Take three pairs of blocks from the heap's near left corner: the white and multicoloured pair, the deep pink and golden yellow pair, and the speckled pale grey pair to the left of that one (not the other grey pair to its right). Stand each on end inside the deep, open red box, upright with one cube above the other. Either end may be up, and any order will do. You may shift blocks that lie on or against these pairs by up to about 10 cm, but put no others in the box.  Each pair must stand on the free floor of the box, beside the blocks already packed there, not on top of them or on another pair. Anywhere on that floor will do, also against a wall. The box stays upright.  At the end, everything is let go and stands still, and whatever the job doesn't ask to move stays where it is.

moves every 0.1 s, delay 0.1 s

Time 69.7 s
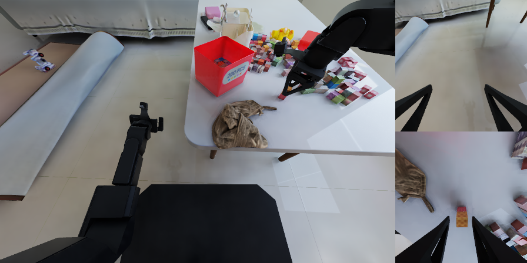C559 R574573333491599506558500582040e632505276 L441631350493553584599515499099e432607233

R500500503500498500475
R499500502500499500481
R499501500500499500491
R499501500500499500494
R499500500500499500494
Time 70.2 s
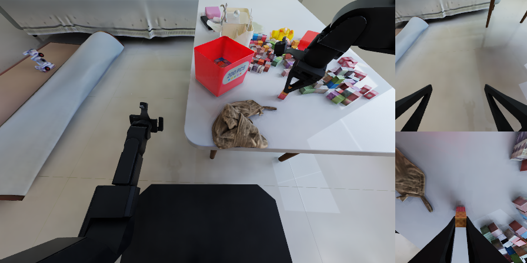C559 R574573333491599506556500583019e631504276 L441631350493553584599515499099e432607233

R499500500500499500494
R496490501500500500504
R494479502
R484463507501503500500e489472505
R476454511502506501500e483464509
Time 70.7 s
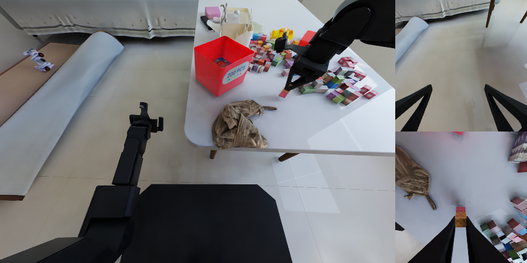C559 R572568334491599504558502582019e630502277 L441631350493553584599515499099e432607233

R473452511502504498500
R472458508500504499500
R468463511500505500500
R463461516501506501500e465461515
R462472516501505501500e461461515
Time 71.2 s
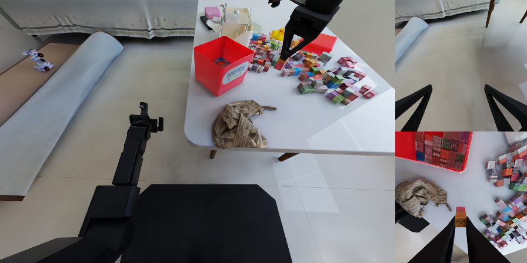C559 R557547339490599505567503575019e620488283 L441631350493553584599515499099e432607233

R471483516502505497500
R473494512499505499500
R472501512499505499500e468487515
R467503513499504500500e464488516
R470502512499504498500
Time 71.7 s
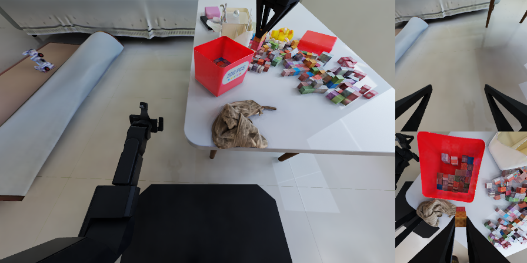C559 R540539346491599507573502568019e603476291 L441631350493553584599515499099e432607233

R470500514500505500500
R469502514500505501500
R470503512499504500500
R479506507
R484506506499502501500
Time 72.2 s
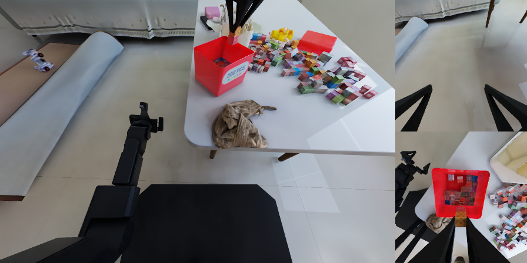C559 R525539352493599509577500563019e587473298 L441631350493553584599515499099e432607233

R486505506499503501500
R485505506
R484505503498501501500
R488506502
R492506503
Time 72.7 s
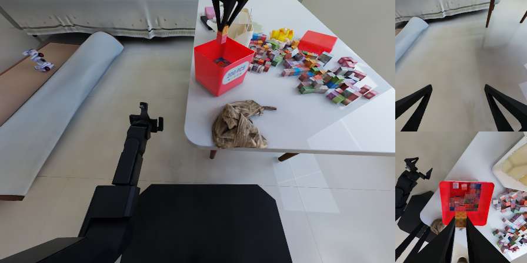C559 R518539355493599509580500561019e580473300 L441631350493553584599515499099e432607233

R493506502
R492505501498501501500
R491505501
R492505501499501501500
R496506500
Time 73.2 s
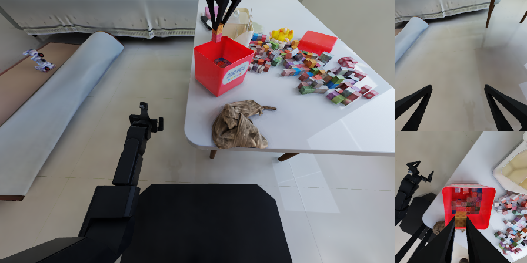C559 R515539357493599509581500559019e576474302 L441631350493553584599515499099e432607233

R498506499
R499505499
R499506499
R499506498
R499506498
R499504499
hold
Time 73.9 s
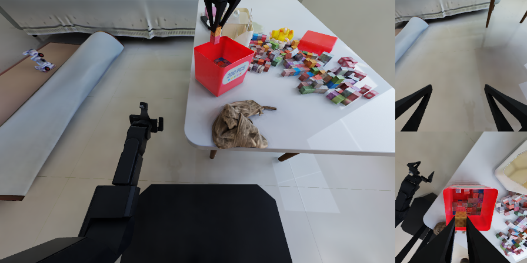C559 R514540357493599508581501559019e576475302 L441631350493553584599515499099e432607233

hold
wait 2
R500516499
R500530499
R502529496
R503531494498498497500
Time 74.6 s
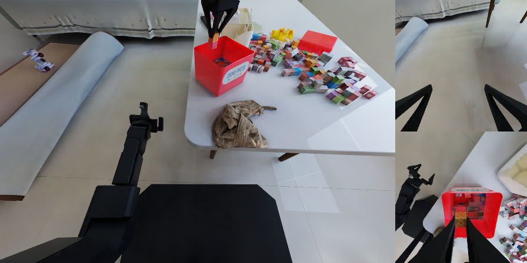C559 R513546357490599508582503558019e576478304 L441631350493553584599515499099e432607233

R502533495500498497500
R502529495e503519508
R502528492499498497500e504519508
R498524493
R500521495
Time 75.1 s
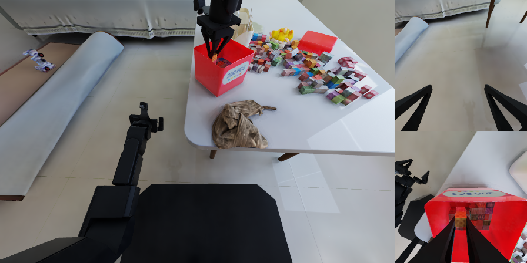C559 R514559357492599507582502557019e576486308 L441631350493553584599515499099e432607233

R501521496
R502517496
R502514496
R503512497
R503512496
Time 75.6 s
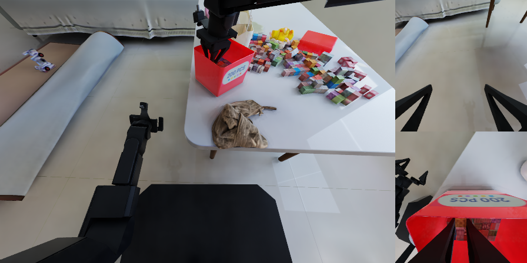C559 R513566357491599508582503557019e576490309 L441631350493553584599515499099e432607233

R503513496
R503512496
R503509496
R502509496e503507502
R502509497e503508502
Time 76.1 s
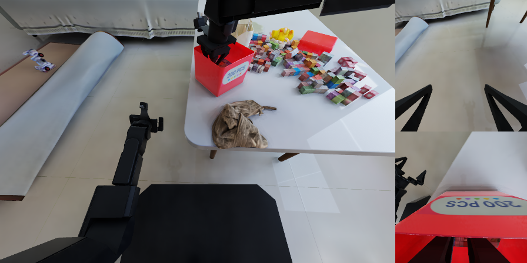C559 R514569357492599508582502557019e576493310 L441631350493553584599515499099e432607233

R499508494499498500514
R500503496500498499507
R501499498
R501499498
R501499498
